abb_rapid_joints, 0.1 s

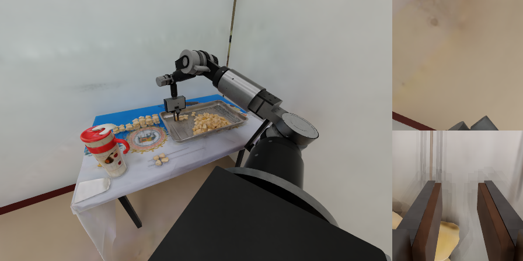R joints 16 76 -83 -37 -10 -69 17, 717 -667 40, 0 1 -100, 42 91 1, 18. L joints -12 52 -54 -99 -124 146 5, 415 539 304, -2 -1 -100, -100 0 2, 74. Torso joints 474. Base. Head -55 36. Camera 105 -46 556, 46 -67 -59, -82 -57 0
T_ROB_R: MoveAbsJ [16.2,75.9,-83.2,-37.4,-10.5,-68.7,17.0], vmax, fine, tool0;
T_ROB_R: g_MoveTo 17.7;
T_ROB_L: MoveAbsJ [-11.9,51.6,-54.1,-98.8,-124.1,145.7,5.1], vmax, fine, tool0;
T_ROB_L: g_MoveTo 74.0;
Set_torso [474.0];
Set_base [0.0,0.0,0.0];
Set_head [-55.0,35.5];

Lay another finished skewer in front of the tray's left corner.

T_ROB_R: MoveAbsJ [14.2,75.0,-84.0,-34.6,-10.0,-69.6,19.1], vmax, fine, tool0;
T_ROB_R: g_MoveTo 17.2;
Set_base [-0.1,0.0,0.0];
Set_head [-54.9,35.5];
